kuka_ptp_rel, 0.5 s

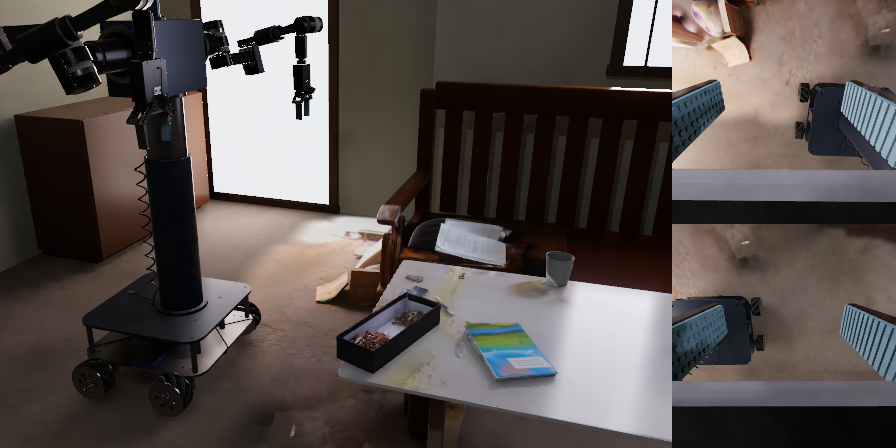R joints 25 -2 -108 98 115 19, 349 -497 569, -1 1 -100, -2 -100 -1, 84. L joints -13 2 -113 84 -100 152, 382 444 479, 2 -2 -100, 5 -100 2, 84. Torso joints 189. Base. Camera 1217 -1750 894, -29 89 -34, 95 30 0

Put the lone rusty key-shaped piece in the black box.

R: PTP_REL {A1 0.00, A2 0.00, A3 0.00, A4 0.00, A5 0.09, A6 0.00}
L: PTP_REL {A1 0.00, A2 0.02, A3 0.13, A4 0.00, A5 0.00, A6 0.02}
SET_base({forward 9.1, left 4.7, turn_left -0.07})
